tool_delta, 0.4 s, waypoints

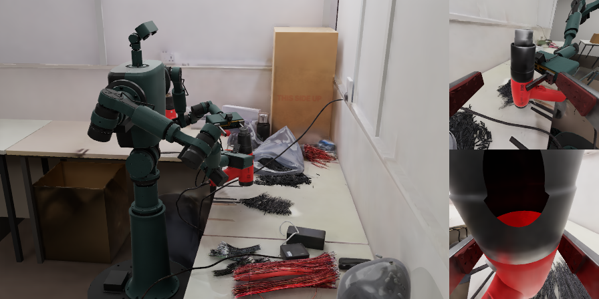R 83 663 1740, 53 18 83, 84 -1 -54, 64. L 44 590 1832, 40 18 -90, -91 0 -41, 86. Camera 847, 0 34 94, 100 0 0

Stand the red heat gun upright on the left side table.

R501500500500500501459 L506503595500500503500
